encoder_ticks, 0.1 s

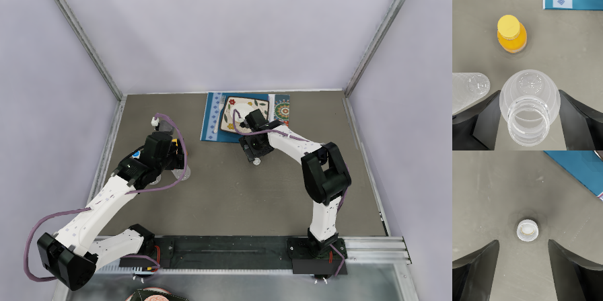R joints 29 110 80 -38 -1 0, 355 -107 55, 30 20 -93, 49 -87 -3, 60. L joints -30 62 56 -38 -18 -19, 277 197 198, 75 -7 -66, -7 -100 3, 65. Camera -141 -25 964, 50 4 -87, 1 -100 -4
2378,3300,2954,1612,2035,2044,60,1710,2749,2688,1610,1842,1836,65

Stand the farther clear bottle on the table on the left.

2377,3298,2956,1607,2057,2047,61,1728,2730,2587,1682,1858,1867,60
